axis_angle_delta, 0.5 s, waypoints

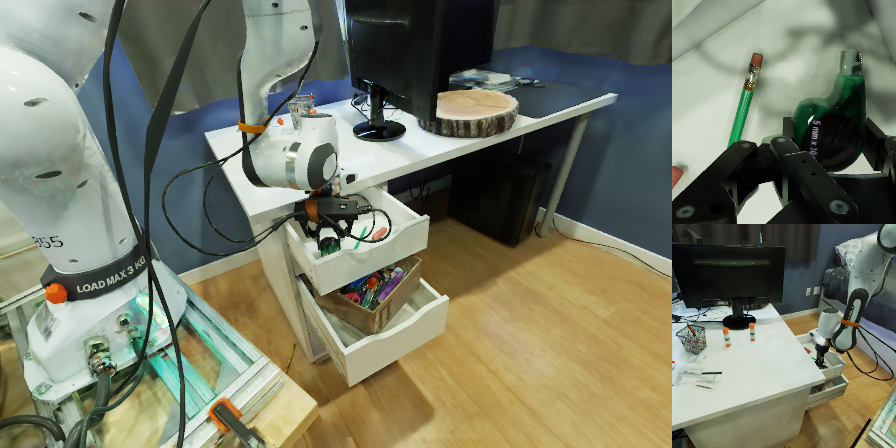R 433 5 -111, -1 2 -100, -64 77 2, 50. Camera -26 -501 438, 57 58 -58, 67 -74 -9

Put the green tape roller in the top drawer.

position: 1.2 -0.2 -1.0; rotation: -0.96 -0.27 -0.01 0.9; gripper: 6.4
